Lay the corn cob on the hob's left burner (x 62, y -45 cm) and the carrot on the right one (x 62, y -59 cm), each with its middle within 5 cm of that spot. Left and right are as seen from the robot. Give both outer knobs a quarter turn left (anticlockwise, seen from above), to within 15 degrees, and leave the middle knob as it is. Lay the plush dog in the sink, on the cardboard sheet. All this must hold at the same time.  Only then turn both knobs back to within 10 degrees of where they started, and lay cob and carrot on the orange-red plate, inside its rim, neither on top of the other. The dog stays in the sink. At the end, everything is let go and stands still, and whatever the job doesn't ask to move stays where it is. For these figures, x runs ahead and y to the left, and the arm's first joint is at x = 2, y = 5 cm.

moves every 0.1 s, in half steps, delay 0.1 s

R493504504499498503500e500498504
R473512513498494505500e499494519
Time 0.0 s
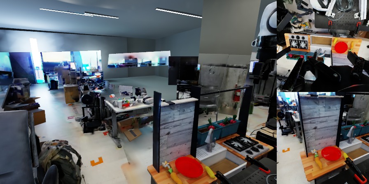C514 R654531413507599510413511453088e676468289

R440526527496488514500e497486540
R395542543492482523500e492480567
R359560559490476531500e485474596
R329574571488472536500e474472622
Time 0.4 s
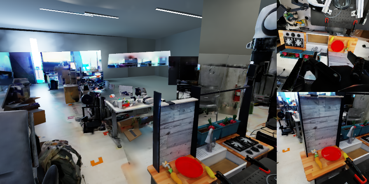C514 R648534414503600509414507450088e675467292

R306588579487472542500e460474646
R288602584485474543500e442482663
R278618586487478542500e421492675
R272636584489482541500e399508680
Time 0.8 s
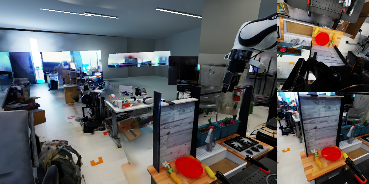C514 R616549423478598502423484438088e670464311

R276658580492488534500e379526676
R346618561495492524500e405526629
R352632555496496518500e393540620
R354650550500500516500e379556611
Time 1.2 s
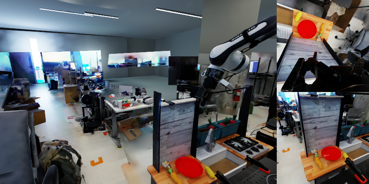C514 R589569430464593495430470435088e658465332

R347684547505504513500e351576606
R359724538509506504500e330598598
R389746530515508494500e319618583
R422750525520508487500e321632561
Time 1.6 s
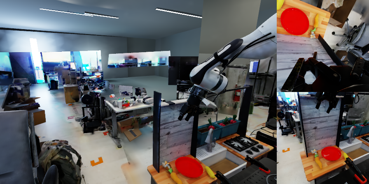C514 R566597433456590496431464437088e637475347

R454740521523508480500e333640537
R483722519526508476500e347642517
R504698516527506475500e365638500
R521672513529504474500e385632487
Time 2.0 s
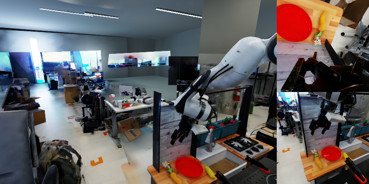C514 R559630432464593504426474438088e616491353

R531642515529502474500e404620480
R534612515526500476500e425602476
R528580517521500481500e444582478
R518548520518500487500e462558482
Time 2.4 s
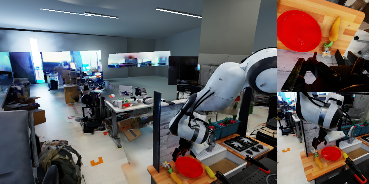C514 R565657429478596516422493438088e601509351

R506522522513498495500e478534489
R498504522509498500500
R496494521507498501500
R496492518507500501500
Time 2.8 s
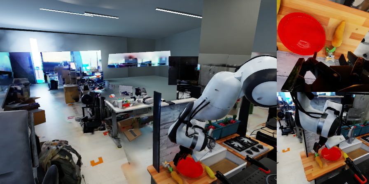C514 R567662429482596520422498438088e597515349

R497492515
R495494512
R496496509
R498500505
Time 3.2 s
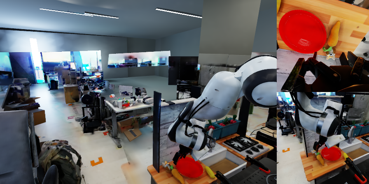C514 R567661431482596522422499438088e597515349

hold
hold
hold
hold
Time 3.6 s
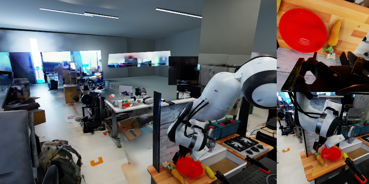C514 R567661432482596523422500438088e596515349

hold
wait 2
R500506488501504502461
R500514479505508504461
R502530458508516507464
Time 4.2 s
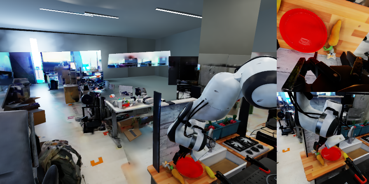C514 R567661432482595524421500439080e596516348

R500542443511520508474
R499536453508518507484
R497544463508516507494
R495548471510516506500
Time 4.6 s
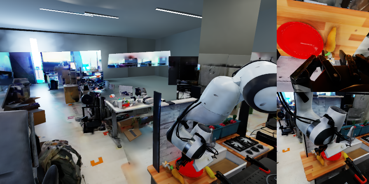C514 R568666424481593530415499447048e594519346

R492558486509510504500
R488568500505504502500
R485570511
R488568520
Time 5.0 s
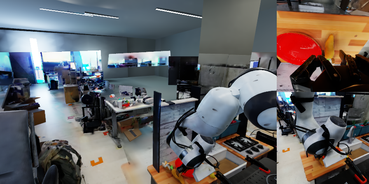C514 R567674419482592535412501452048e589527340

R490556524
R489546522
R489530518
R489518513498504505500
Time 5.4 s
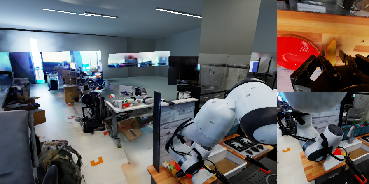C514 R567681421482592536413502451048e588535340

R491508509498504505500
R493504508498504505500
R495502507498504505460
R494502506498502505460
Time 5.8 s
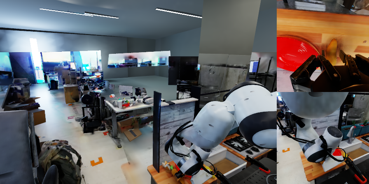C514 R567683422482591536413502451048e587537341

R496502505497502504460
R499502503497502504466
R500502500498502501476
R500502500498500501478
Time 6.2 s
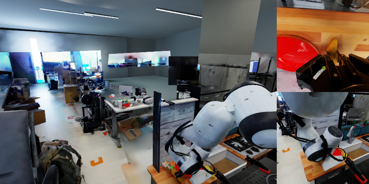C514 R566683423481591536412501452023e588537341

R500502500498500501478
R500502500500500500478
hold
hold
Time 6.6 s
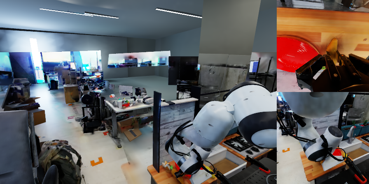C514 R566683423480591536412500452023e588536341

hold
R501484497
R502468495
R503426489
R507384484
R531360485495504498490
R553350484492510498490
R598374495480524497490
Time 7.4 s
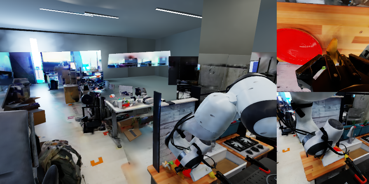C514 R566675424481591537412500453023e589530341

R635404504473534497490
R644430516469536499490
R623446516473532501490
R632448515473536501490
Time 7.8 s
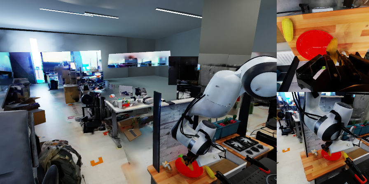C514 R583662429489595530405499468022e601512355

R645452508471542498490
R658454503466546496490
R666454510466548496490
R669452515466550496490
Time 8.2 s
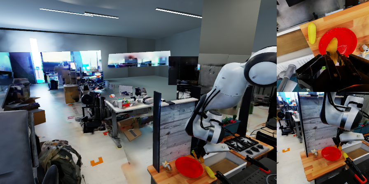C514 R603658436494598520401497486022e609505361

R669456522473546497490
R665462529476540498490
R661470534484532500490
R660478541488526500490
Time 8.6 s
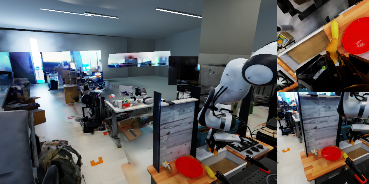C514 R630652443500600507401499510022e614503364

R660486552496520500490
R659492562502516499490
R657500572506510499490
R654506579508508498490
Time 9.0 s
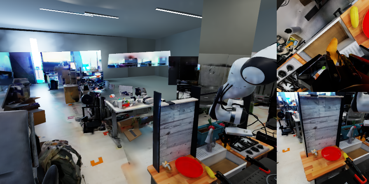C514 R659649452502600506403501526022e624504373

R648514589512508498490
R646520597516508496490
R641528604519508496490
R641532612522508494490
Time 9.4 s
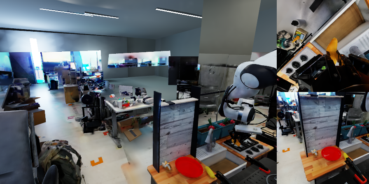C514 R681649462505599510405501531022e632509381

R640536619523508492490
R642536622525508491490
R641538625526508490490
R642538627526508490490
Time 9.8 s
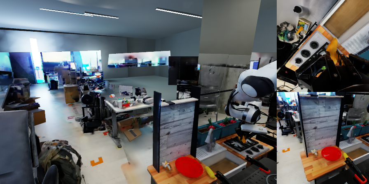C514 R707652478510597520408502539022e644522391

R639538626527506492490
R635536626527506492490
R616532614526506493490
R599530603524506493490
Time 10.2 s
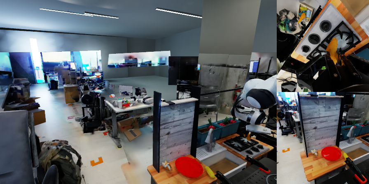C514 R729656493516594530410501543022e658536396

R569522585519506494490
R546516570516504496490
R522508552511502496490
R509502536507500496490
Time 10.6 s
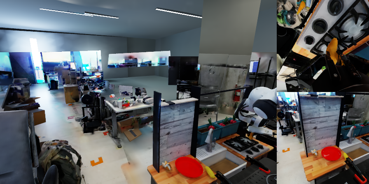C514 R740660501518592536411500546022e667548397

R501498527505500497490
R500494521
R503494517
R505492513
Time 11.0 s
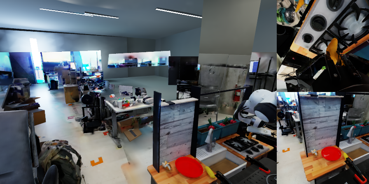C514 R741661504519591537411500546022e669551397

R505494509
R503498505
hold
hold
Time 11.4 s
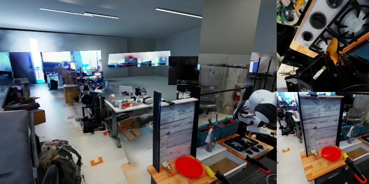C514 R741660506520590538411500546022e669552397

hold
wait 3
R502510503
R504524507
R508546514
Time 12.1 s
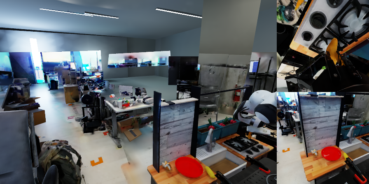C514 R741661506520590539411500546022e670554396

R511564519
R511570519
R508572518
R504562516
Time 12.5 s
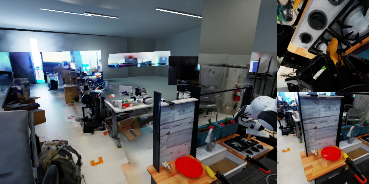C514 R743668508521590539412499548022e674562395

R502550515
R500530512
R498516508
R497508504
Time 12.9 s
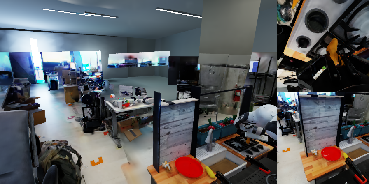C514 R744675509521589540412499547022e680572391

hold
R499502498496498500531
R502502495494498501531
R505504493496498500531e512492500
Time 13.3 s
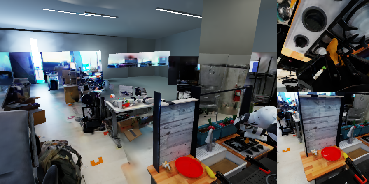C514 R743675511520589540412499547027e682574390

R503502494496498500522
R502498499498500501512
R498488508
R494486510
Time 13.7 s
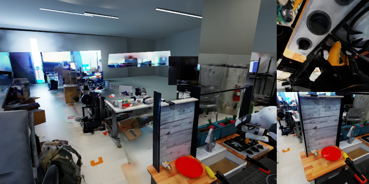C514 R744677509520590537411501546054e684574389

R492490507
R497496502
hold
R505504493
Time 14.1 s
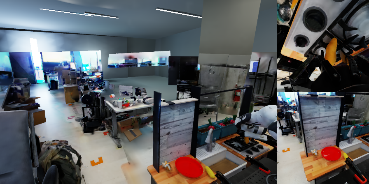C514 R743675511519590539411499546053e684573389

R505504493
R503502496
hold
hold
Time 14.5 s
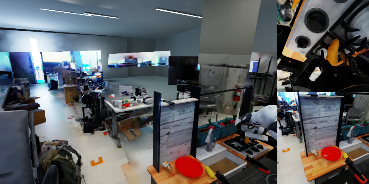C514 R744675510520590538411500546053e684573389

hold
hold
hold
hold
hold
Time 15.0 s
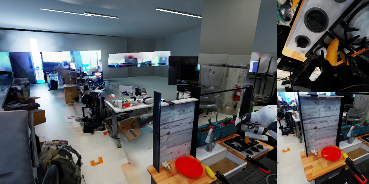C514 R743675510520590538411500546053e684573389

hold
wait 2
R500486496
R497472490
R487440477
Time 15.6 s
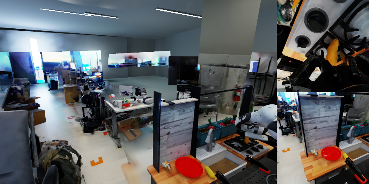C514 R744675510521590538411501546053e682571390

R475414464497498504500
R454420434485496511500
R437436409473494517500
R420476378457492526500e443358516
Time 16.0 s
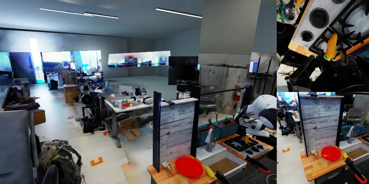C514 R743665507522590537411502546053e675557395

R412508355447492532500
R420520361446490530500
R433522377451490527500
R452514410464492522500
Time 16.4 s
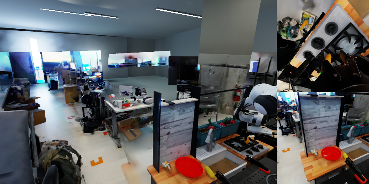C514 R731665489509599514409502542053e668543397

R468506438475496516500
R483500466485498511500
R491494484492498507500
R497492495
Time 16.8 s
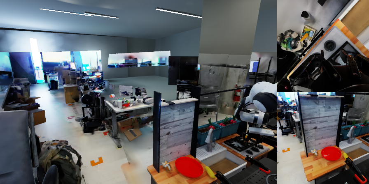C514 R726668479501600501408501540053e667540397

R497490499
R498490501
R501490502
R501492502
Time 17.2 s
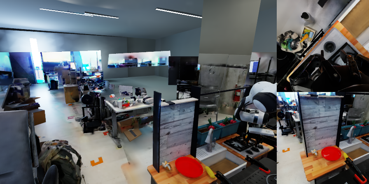C514 R725668479501600500408501540053e667540397

R504494503
R505498502
R507500501
R505502502
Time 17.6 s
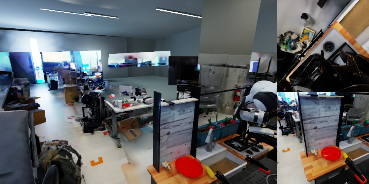C514 R725667479500600499408500540053e667539397

R504502503
R500502504
R498502505
R498502505
R497502504
R499502503
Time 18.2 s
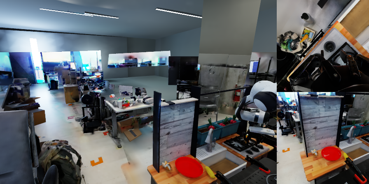C514 R725667479500600499408500540053e667539397

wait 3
R501516502
R501526502
R501548502
R502568503
R505574504
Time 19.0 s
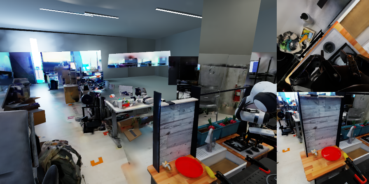C514 R725669478499600499408499539053e668541397

R506574506
R508562509
R508550514505504497500
R507532517507504496500
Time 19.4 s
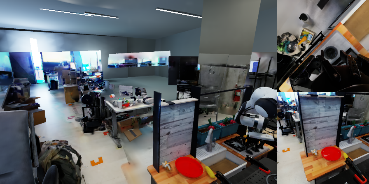C514 R724678477498600497407499538053e670548397

R505520518507506496500
R505512518507506496500
R504510516505506497500
R505510513505506497460
